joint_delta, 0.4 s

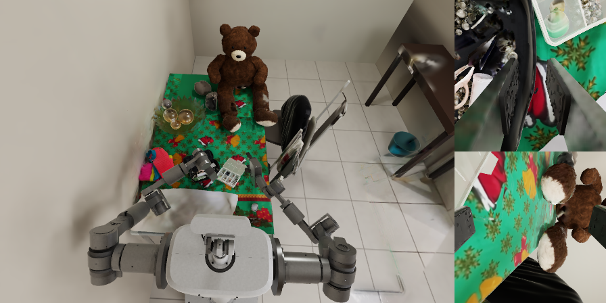R joints 136 -76 -139 -76 4 37 -51, 688 -130 86, 89 31 -34, 32 12 94, 94. L joints -131 -97 146 -74 -29 90 -6, 582 105 53, 13 -16 -98, -77 -63 0, 21. Camera -150 -16 1395, 57 2 -82, 5 -100 2

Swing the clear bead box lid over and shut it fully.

L510495502519513482492500
